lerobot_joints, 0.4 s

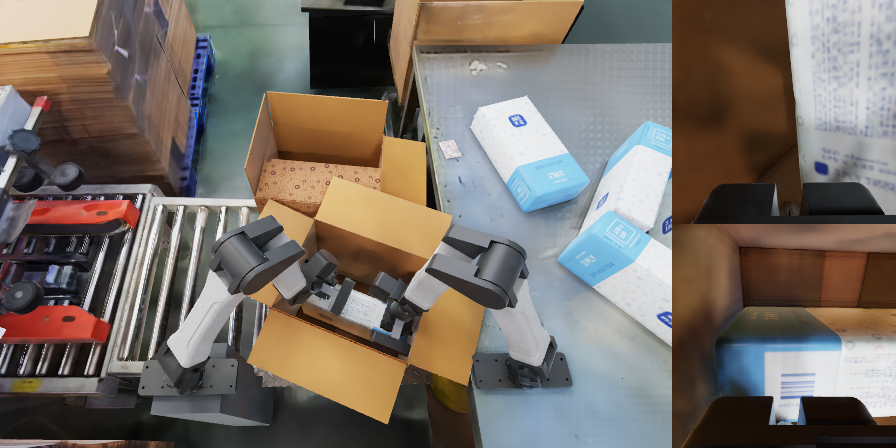R joints 57 126 42 0 1 -101, 197 -130 170, 7 7 -100, 37 92 9, 0. L joints -50 136 47 29 -11 73, 306 103 169, 47 -27 -84, -73 41 -54, 0. Camera -122 46 1212, 48 -1 -88, -2 -100 0
{"right_j1.pos": 57.0, "right_j2.pos": 126.4, "right_j3.pos": 41.7, "right_j4.pos": 0.3, "right_j5.pos": 0.7, "right_j6.pos": -100.9, "right_grip.pos": 0, "left_j1.pos": -49.6, "left_j2.pos": 135.8, "left_j3.pos": 47.5, "left_j4.pos": 29.5, "left_j5.pos": -10.6, "left_j6.pos": 72.6, "left_grip.pos": 0}

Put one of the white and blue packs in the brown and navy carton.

{"right_j1.pos": 57.7, "right_j2.pos": 128.8, "right_j3.pos": 42.5, "right_j4.pos": 5.8, "right_j5.pos": -0.6, "right_j6.pos": -100.1, "right_grip.pos": 0, "left_j1.pos": -50.0, "left_j2.pos": 136.0, "left_j3.pos": 46.2, "left_j4.pos": 25.4, "left_j5.pos": -10.4, "left_j6.pos": 71.1, "left_grip.pos": 0}
